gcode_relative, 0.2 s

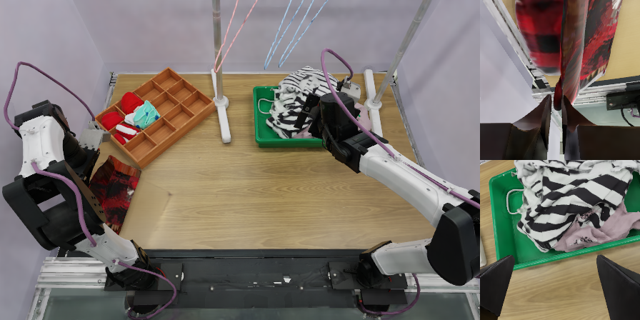R 394 -183 183, 86 -6 -50, -20 -95 -24, 95. L 219 469 129, -2 3 -100, -25 -97 -2, 9. Camera -103 41 855, 48 0 -88, -1 -100 0

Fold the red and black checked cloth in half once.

T2 G91 G1 X1.4 Y4.4 Z-5.4 A-0.1 B0.1 C0.0 S0.0
